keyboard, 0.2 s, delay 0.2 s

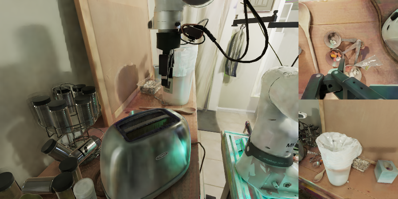R 63 173 512, 3 100 1, -29 2 -96, 88. Camera 407, -1 43 90, 100 2 0

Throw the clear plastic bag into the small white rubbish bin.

> a19 f19 s1 e8 l1
